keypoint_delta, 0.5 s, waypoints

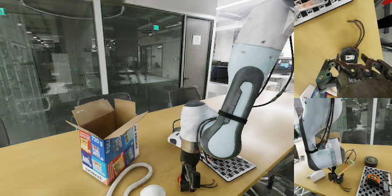R 159 506 468, 0 100 -1, 9 -1 -100, 88. Camera 526, -1 29 96, 100 2 0

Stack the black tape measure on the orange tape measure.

R497503503501498501499500501
